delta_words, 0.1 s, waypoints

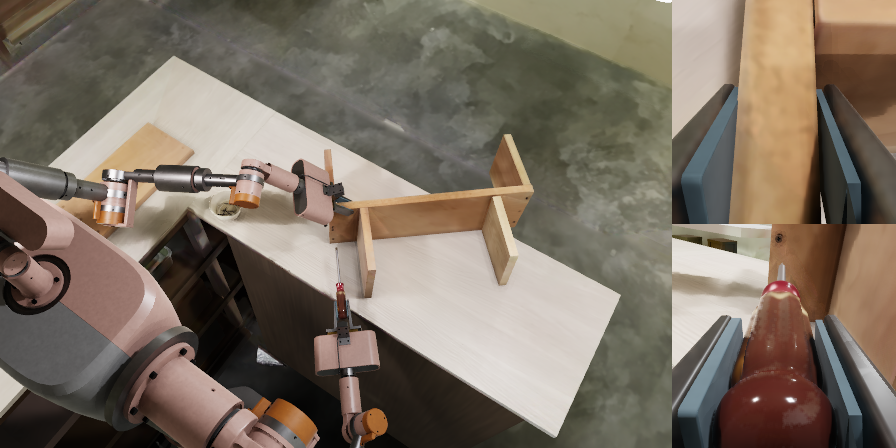R 11 1287 494, -8 5 100, 99 -10 8, 22. L 23 1193 719, 70 71 8, 11 1 -99, 21. Camera 1362, 0 87 49, 100 0 0

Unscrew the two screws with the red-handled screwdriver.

R left 2 down 4 near 3 tipnear 2 tipleft 15 close 22 L near 3 tipaway 0 close 21
